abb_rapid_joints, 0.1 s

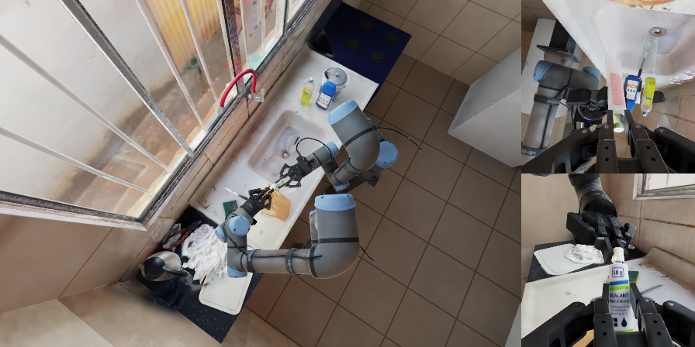R joints -30 -124 -146 78 95 -2, 352 111 265, 41 88 -23, 91 -42 1, 26. L joints -55 -98 -118 -120 49 -32, 370 163 292, -18 -93 -31, 97 -11 -23, 15. Camera 268 392 1474, 15 -22 -96, -84 -55 0
T_ROB_R: MoveAbsJ [-29.9,-124.5,-146.4,77.7,95.0,-2.3], vmax, fine, tool0;
T_ROB_R: g_MoveTo 25.7;
T_ROB_L: MoveAbsJ [-54.9,-97.7,-117.7,-120.1,49.1,-31.5], vmax, fine, tool0;
T_ROB_L: g_MoveTo 14.7;

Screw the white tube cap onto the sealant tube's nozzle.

T_ROB_R: g_MoveTo 0.0;
T_ROB_L: MoveAbsJ [-54.5,-97.8,-117.0,-121.0,49.5,-31.3], vmax, fine, tool0;
T_ROB_L: g_MoveTo 35.9;
